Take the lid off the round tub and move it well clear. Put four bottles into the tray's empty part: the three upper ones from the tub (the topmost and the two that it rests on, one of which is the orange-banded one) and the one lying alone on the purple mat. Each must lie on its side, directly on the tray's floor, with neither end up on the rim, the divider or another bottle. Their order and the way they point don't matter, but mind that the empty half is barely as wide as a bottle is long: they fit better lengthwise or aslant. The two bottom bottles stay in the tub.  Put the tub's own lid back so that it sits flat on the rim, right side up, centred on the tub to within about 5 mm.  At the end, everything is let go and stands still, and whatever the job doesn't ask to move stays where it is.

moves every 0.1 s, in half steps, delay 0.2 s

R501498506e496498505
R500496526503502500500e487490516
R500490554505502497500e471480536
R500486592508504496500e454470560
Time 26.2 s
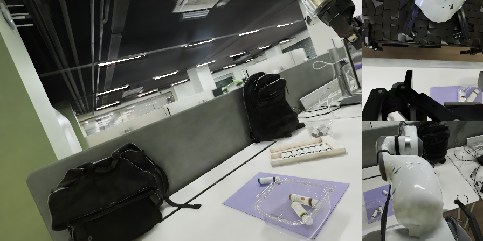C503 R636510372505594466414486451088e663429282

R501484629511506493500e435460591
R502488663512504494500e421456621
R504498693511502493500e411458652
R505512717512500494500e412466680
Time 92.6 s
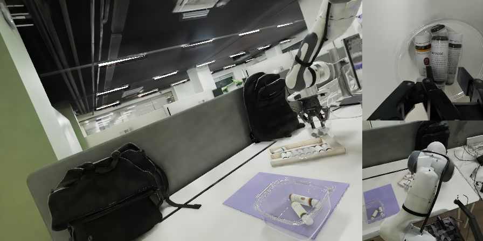C503 R661588482498600500553500415040e661462380

R501506508
hold
hold
R499498494
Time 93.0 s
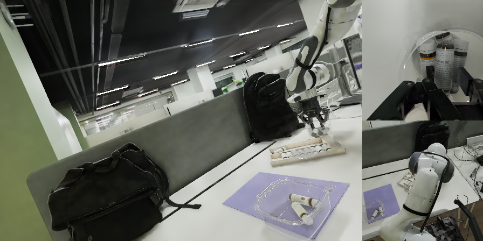C503 R662590484499600500554501416040e662464381

R499498494
R499498494
R499498494
R499498494
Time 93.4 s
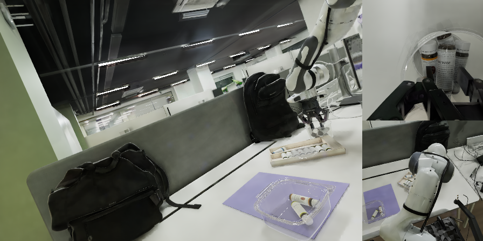C503 R662590485499600501553501415040e662465382

R499498494
R499498494
R499498494
R501498496
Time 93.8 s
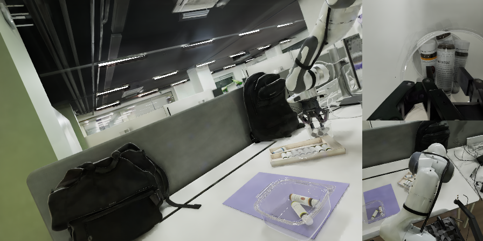C503 R662590484499600500553500415040e662465382

R501498496
R501498496
R500498497
R500498497
R500498497
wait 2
R501498498500500500460
R501498498500500500460
R501498498500500500464
R501500498500500500473
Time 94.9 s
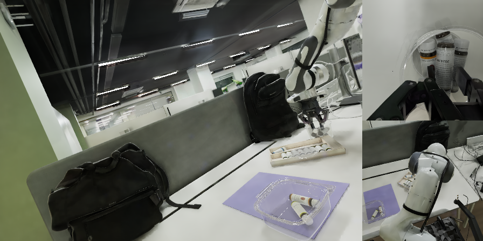C503 R662590484500600500553500415032e662464382

R501500498500500500478
R501500498500500500479
R501500498500500500479
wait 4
R504488501
R506474502
R509448505
R511424509
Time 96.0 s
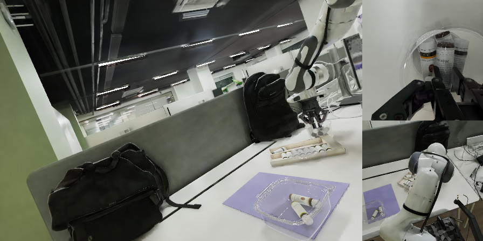C503 R662590484500600499553500415021e662464381

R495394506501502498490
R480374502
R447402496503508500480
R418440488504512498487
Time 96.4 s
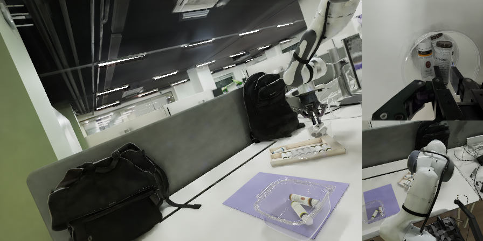C503 R663580485502600499553499415016e661460379

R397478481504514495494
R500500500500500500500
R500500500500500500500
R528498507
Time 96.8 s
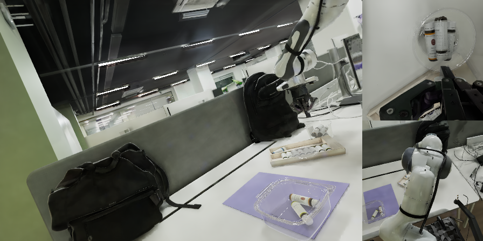C503 R654570484504600500549498413000e657453375

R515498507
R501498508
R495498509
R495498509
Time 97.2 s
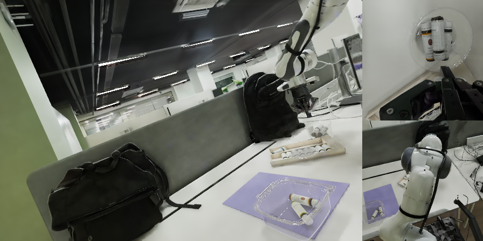C503 R656570483504600500547498412000e657453375

R507514513502492504540
R519530518501488506540
R529544521502486507536
R536556526501486508527
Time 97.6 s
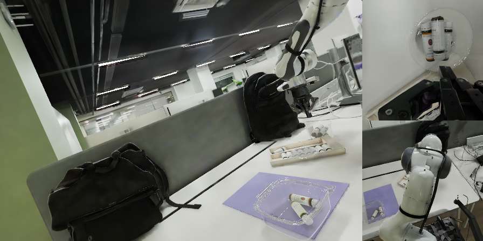C503 R656570483504600500548498413008e657453375

R533560532504486508518
R528558538505488509509
R521554540505488509500
R516550538505490509500
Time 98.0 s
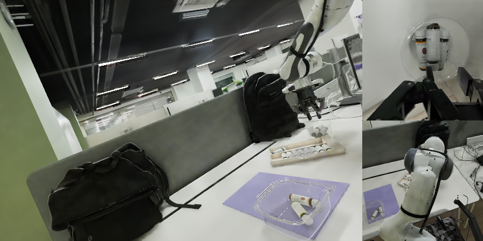C503 R661576482503600498553497416040e659456377

R507546536507492508500
R501542534505496507500
R498534532506496505500
R496530530506498505500
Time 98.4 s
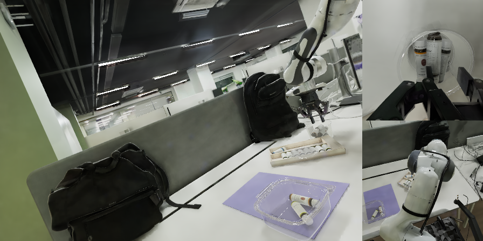C503 R664582483501600498557497418040e662460379

R497528529506498505500
R499526527505498504500
R499526527505498504500
R499528527506498502500
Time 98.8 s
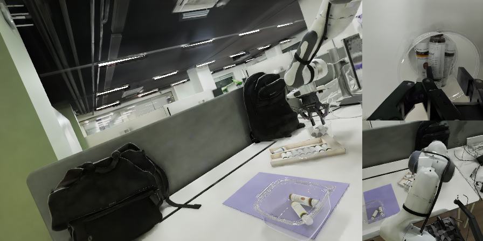C503 R664584484500600498557498418040e662462380

R499528527506498502500
R500526526506498502500
R500524526506498502500
R500520526506498502500
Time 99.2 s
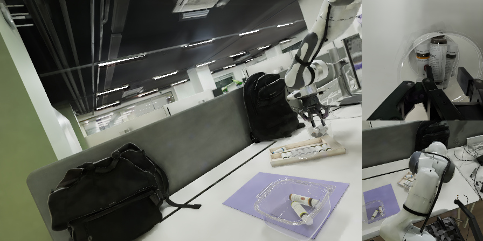C503 R664586484500600498557498418040e662463381

R500518526506498502500
R500516526506498502500
R502514527506498502500
R501514521
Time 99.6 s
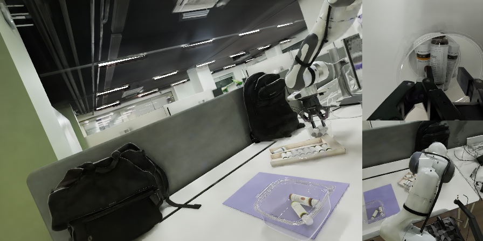C503 R664588484500600498557498418040e662464381

R500510516
R500506510
hold
hold
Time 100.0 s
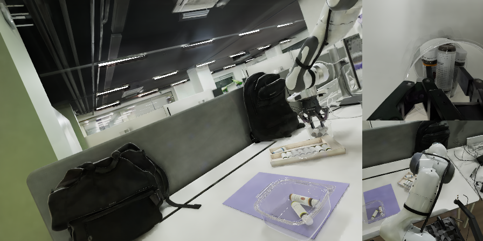C503 R664590487499600500557500418040e663466382

R500496497
R499496494
R499498494
R499498494
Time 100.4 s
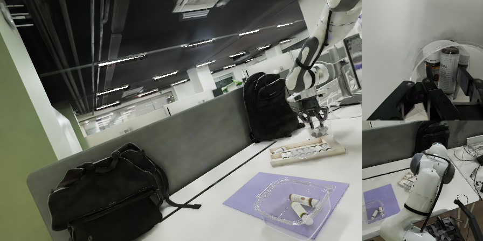C503 R664590488499600501557501418040e663467383

R501498493
R501498493
R501498493
R501498493
R501498493
R501498493
R499498494
R499496494
R501496496
R501496496
R500496497
R501496498
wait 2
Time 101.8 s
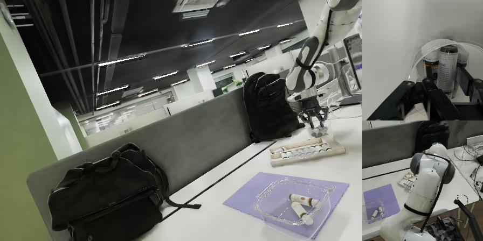C503 R664590487499600500558501418040e663467382

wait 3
R501502498
hold
R503504497
R503504497
hold
hold
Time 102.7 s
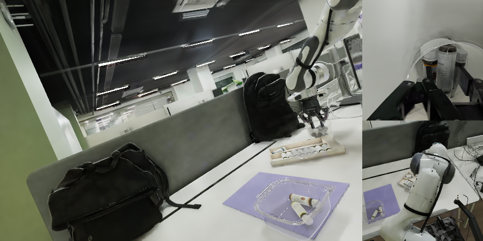C503 R664590487499600500557501418040e663466382

hold
hold
R500500503500500500460
R500500503500500500460
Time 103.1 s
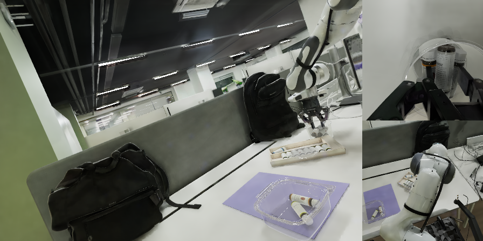C503 R664590487499600500557500418040e663466382

R500500503500500500464
R500500503500500500473
R499500502500500500479
R499500502500500500479
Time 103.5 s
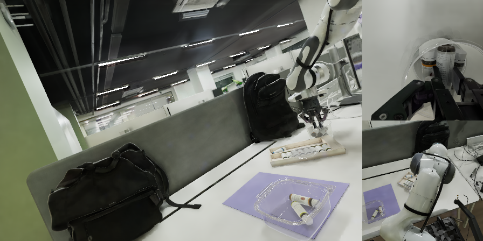C503 R664590487499600500557501418022e663466382

R499500502500500500479
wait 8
R500488503
R500474503
R500448503
R499422502
R485394496
R471374492499502502490
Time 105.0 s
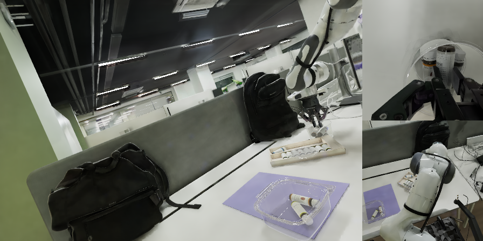C503 R665587487499600501557501418021e663465381

R443402485499510502490
R419440476499516502490
R403478468499522502490
R420500469499518502490
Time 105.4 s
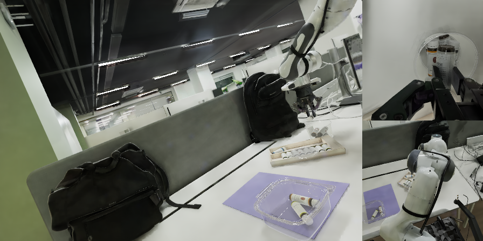C503 R661571489501600502558501418021e661458378

R420508472499520502490
R422506476502520501490
R414504480503524500490
R407504479504524498490
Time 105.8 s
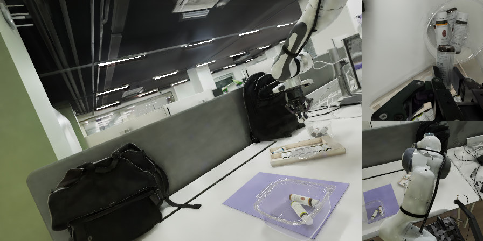C503 R649570485501600500552499415021e656455377

R401504479504524498490
R420504482504522498490
R429516484505522497490
R434528486505522497490
